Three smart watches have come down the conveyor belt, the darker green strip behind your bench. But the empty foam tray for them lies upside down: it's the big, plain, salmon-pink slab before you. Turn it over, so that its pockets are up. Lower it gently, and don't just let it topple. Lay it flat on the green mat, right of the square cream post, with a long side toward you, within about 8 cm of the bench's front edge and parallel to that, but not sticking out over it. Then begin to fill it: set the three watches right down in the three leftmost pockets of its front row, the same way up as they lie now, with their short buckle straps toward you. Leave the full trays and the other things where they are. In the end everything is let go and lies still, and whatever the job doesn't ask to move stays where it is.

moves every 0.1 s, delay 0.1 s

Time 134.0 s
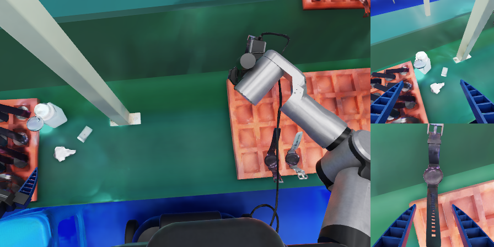C580 R552747330506594534598500482063e588667258 L397703259524556580595502470102e422683158

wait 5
R501504505
R502507510
R501508511
R500507512
R500507512
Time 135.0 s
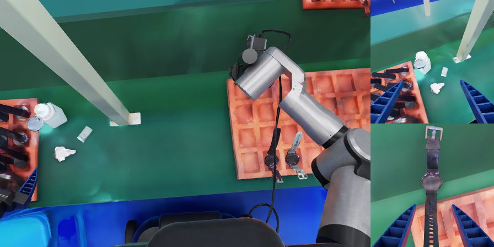C580 R553750335506594534598500482063e585667259 L397703259524556580595502470102e422683158

R500506509
R500506509
R500507511
R500507512
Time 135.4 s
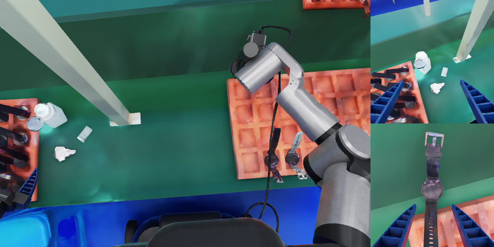C580 R554753339506594534598500482063e581667261 L397703259524556580595502470102e422683158

R501507512
R501507512
R500506509
R499507507
